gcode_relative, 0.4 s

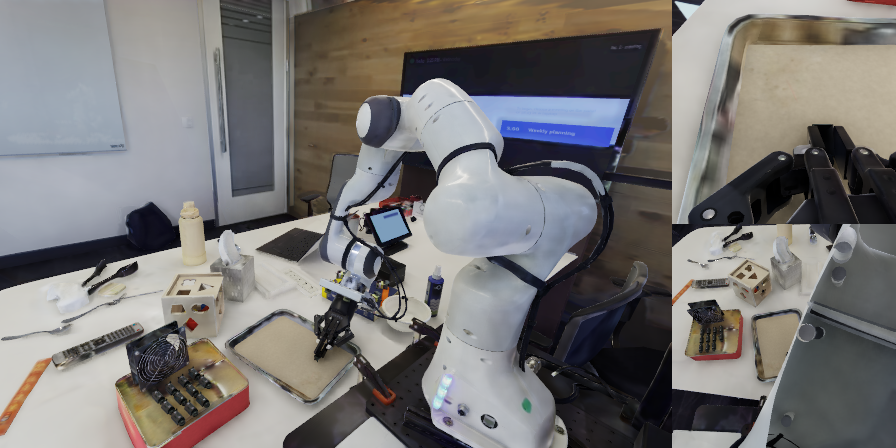R 384 -16 25, -15 78 -61, 98 20 1, 14. Camera -131 487 664, 65 -68 -35, -70 -71 6

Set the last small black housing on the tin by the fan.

G91 G1 X7.3 Y0.9 Z30.8 A-5.0 B-1.1 C0.1 S0.0
